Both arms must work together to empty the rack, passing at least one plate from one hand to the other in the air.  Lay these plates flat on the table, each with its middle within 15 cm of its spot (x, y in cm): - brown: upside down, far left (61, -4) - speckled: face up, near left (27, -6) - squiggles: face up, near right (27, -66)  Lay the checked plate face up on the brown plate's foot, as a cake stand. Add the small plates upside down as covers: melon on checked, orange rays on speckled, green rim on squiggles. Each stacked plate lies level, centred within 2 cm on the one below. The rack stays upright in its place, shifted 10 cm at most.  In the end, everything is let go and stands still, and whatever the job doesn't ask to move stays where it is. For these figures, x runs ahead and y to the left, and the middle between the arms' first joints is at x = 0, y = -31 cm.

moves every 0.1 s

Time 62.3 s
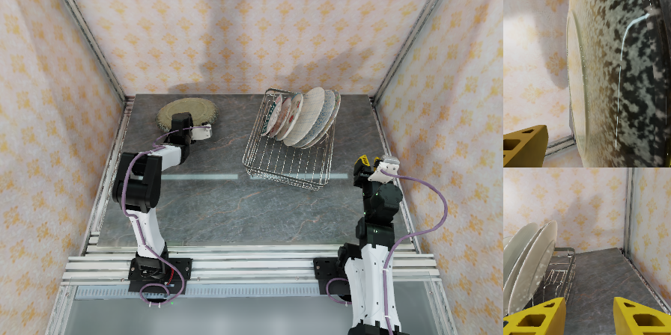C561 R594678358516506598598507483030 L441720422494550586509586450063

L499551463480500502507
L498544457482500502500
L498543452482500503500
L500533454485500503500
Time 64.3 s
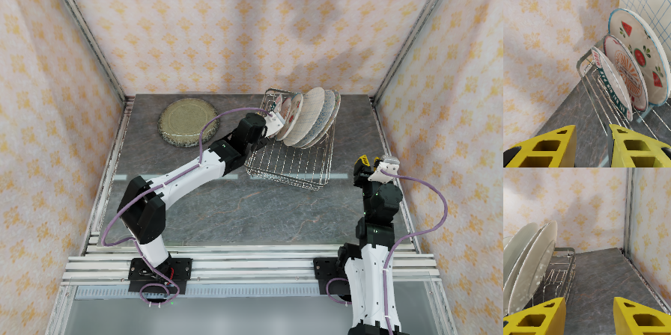C561 R594678358516506598598507483030 L516677392534539586565556449020

L556558476480487495500
L557557478482487495500
L558561479483487496500
L558565481484487497500
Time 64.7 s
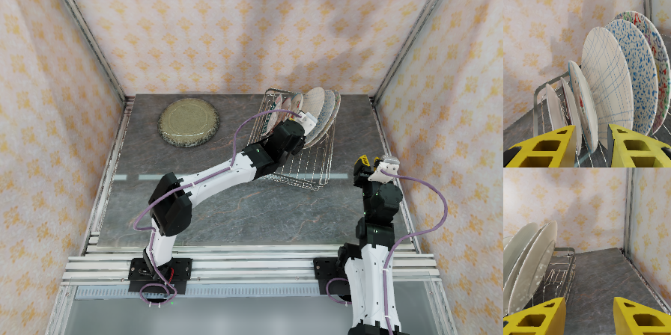C561 R594678358516506598598507483030 L543673385542533585579532448020

L531568487486488505500
L504571493486490513500
L483570498488491520500
L479566502489492521500
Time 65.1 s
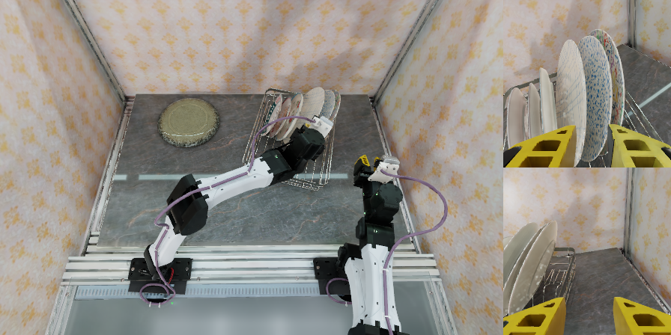C561 R594678358516506598598507483030 L553674382543531585584521450020

L480566501489493522500
L480566501489494523500
L482563500490495523500
L483555498491497521500
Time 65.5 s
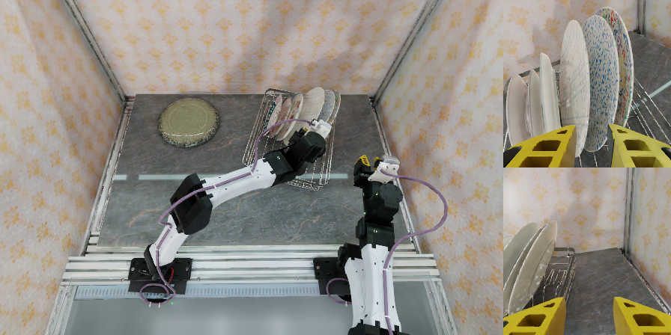C561 R594678358516506598598507483030 L552682383537536585584525453020

L485541497492498517500
L486527496494499513500
L489521495495500510500
L492517495496500508500
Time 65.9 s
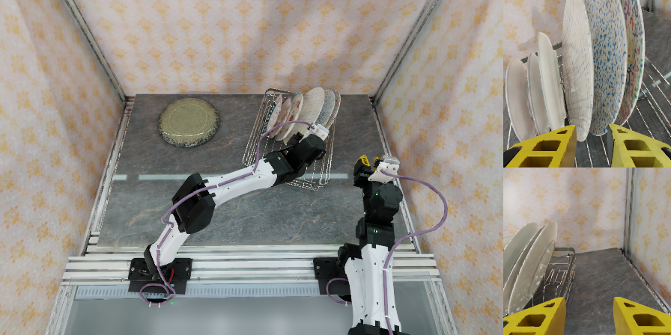C561 R594678358516506598598507483030 L549688383532543585583531453020

L495513496497501506500
L497506497498501503500
L499502498
hold
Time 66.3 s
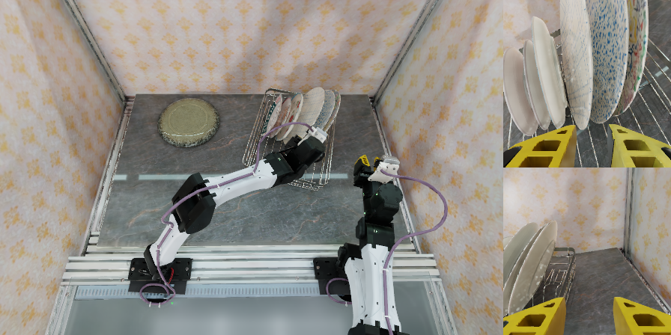C561 R594678358516506598598507483030 L548691382530546583581533452020

L501497500
L502496500
L502496500
L502496500
L502496500
L502496500
L502496500
L502496500
L505500509501501500500
L508504518
L512507526502501501500
L515512530503502502500
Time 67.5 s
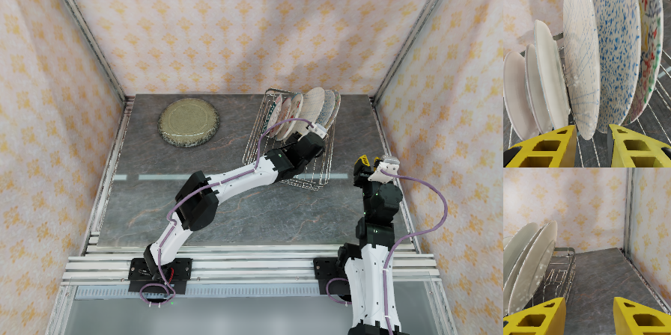C561 R594678358516506598598507483030 L548692388529546584582534453020

L515514525502503502500
L515511521502503501500
L514504515502503499500
L512499512502503498500
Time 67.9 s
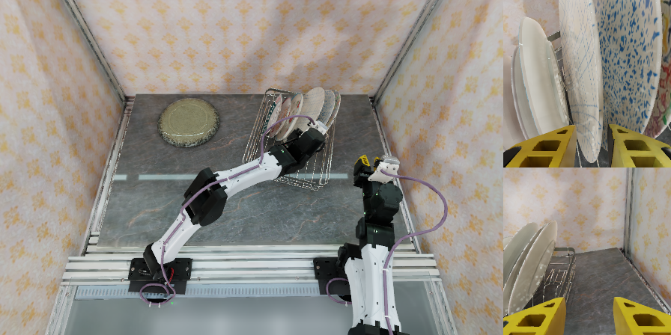C561 R594678358516506598598507483030 L550697394528546584581536453020

L510499509502502498500
L509499508502502499500
L508500508
L507501508
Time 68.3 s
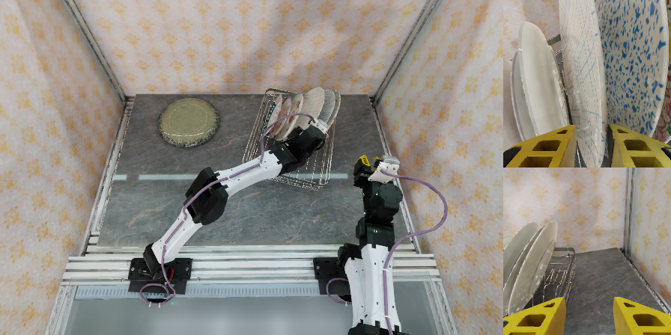C561 R594678358516506598598507483030 L551697395529546584580536453020

L505500510501502497500
L502500511500502496500
L502499512500501495500
L501499512501500494500
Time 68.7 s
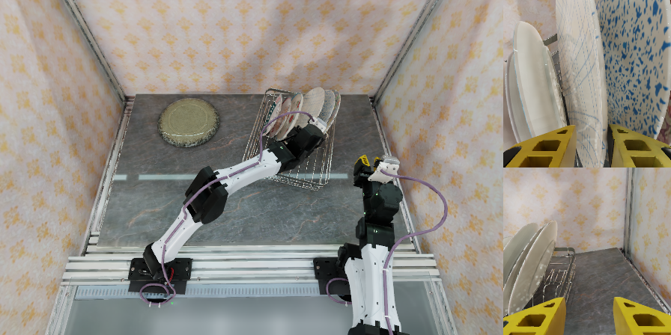C561 R594678358516506598598507483030 L551698396531547582580534450020

L502498511502500494492
L503498509502499495492
L503500508502498496483
L504501507502498497487
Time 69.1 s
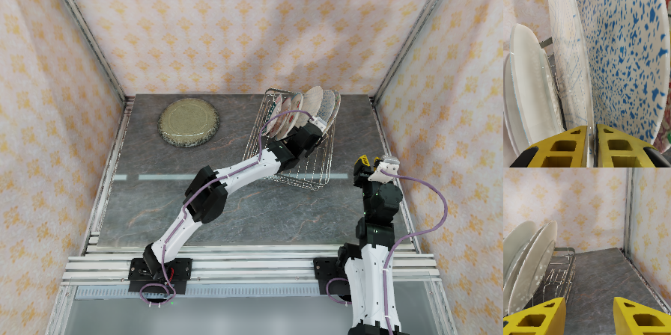C561 R594678358516506598598507483030 L552697397534547581580531449004

L503500507502497497500
L500497508503497498500
L500493508504497498500
L501490508505498498497
L501484507506498497497
L502477506507499497497
L507468504509500497497
L512459502511500496497
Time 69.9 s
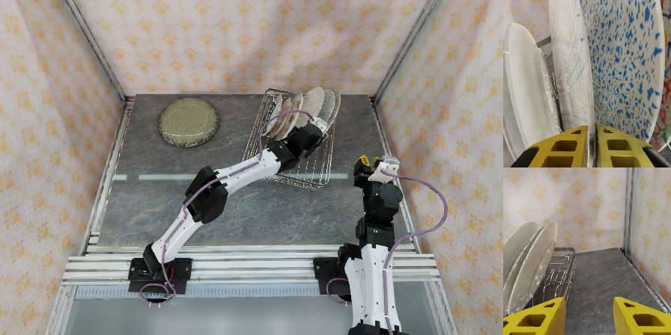C561 R594678358516506598598507483030 L553698396535547581580531448004

L516448500513501496497
L520437499515502495497
L524426495517503494497
L525420490519503493497
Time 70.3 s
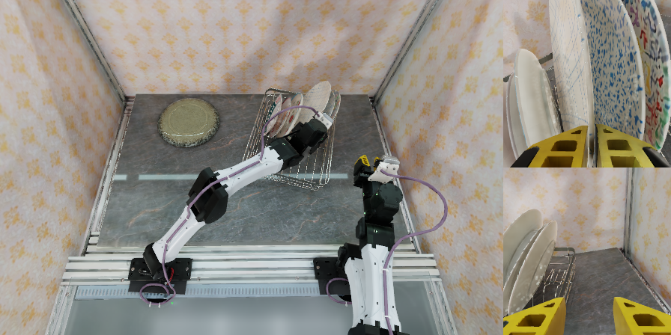C561 R594678358516506598598507483030 L557688396538542582578533447004

L525425484518502493497
L523437481516502495497
L518449470513501496497
L513457460512500497497
